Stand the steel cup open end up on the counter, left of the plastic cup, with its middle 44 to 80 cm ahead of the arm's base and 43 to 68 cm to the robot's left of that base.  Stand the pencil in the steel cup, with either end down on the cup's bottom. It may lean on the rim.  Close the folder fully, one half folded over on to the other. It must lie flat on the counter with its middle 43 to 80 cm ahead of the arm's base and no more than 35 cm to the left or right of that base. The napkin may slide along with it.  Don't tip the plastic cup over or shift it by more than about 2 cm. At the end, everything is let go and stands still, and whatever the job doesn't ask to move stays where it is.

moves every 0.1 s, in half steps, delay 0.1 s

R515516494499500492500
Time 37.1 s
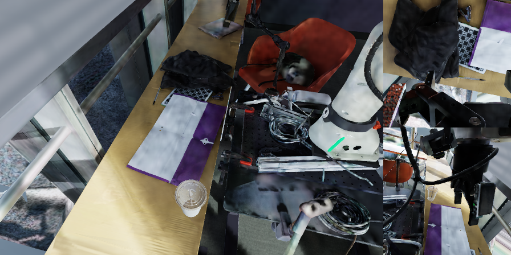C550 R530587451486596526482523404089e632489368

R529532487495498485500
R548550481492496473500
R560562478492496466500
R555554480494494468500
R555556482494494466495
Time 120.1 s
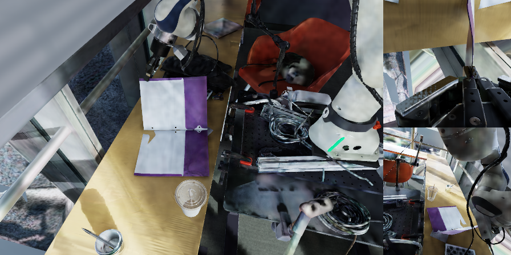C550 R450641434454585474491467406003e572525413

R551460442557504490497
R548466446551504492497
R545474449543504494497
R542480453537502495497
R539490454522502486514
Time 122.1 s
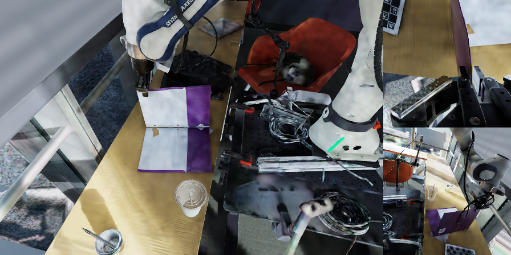C550 R454639409491600501489500401014e561517381

R509500509505502496500
R506500504
hold
hold
hold
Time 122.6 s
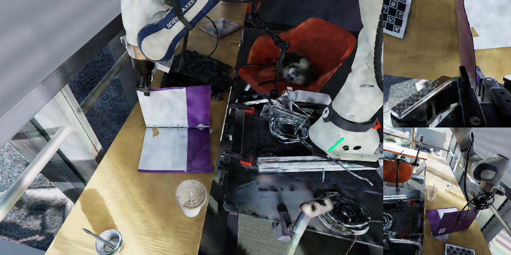C550 R455639410494600504488503401014e561518381

hold
hold
R500498500500500500486
R500498500500500500486
R501494497504502500489
R501492493508504499500
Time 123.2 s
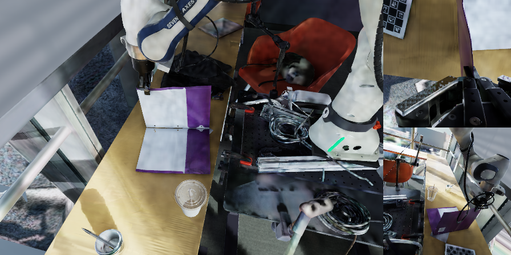C550 R456639410494600504488503401003e561518380

R502492490519508498500
R504494489525512498500
R504498489531518497497
R504506489537522495497
R501516493541524493497
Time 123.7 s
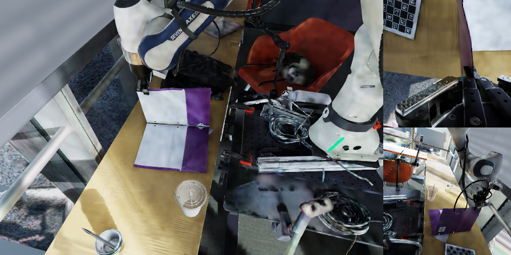C550 R455638409496598519481518403003e560518374

R495524494542526492497
R483532492544524491497
R474540492545522489497
R467546484545518489497
R462552478547514488497
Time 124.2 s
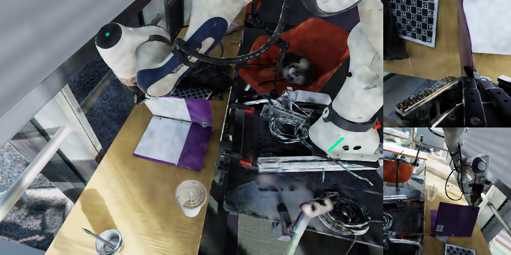C550 R456641406507589544469544416003e555525362

R461556471544508487497
R461560467543504488497
R465562470530500489497
R468562473516496491497
R472564477505492491514
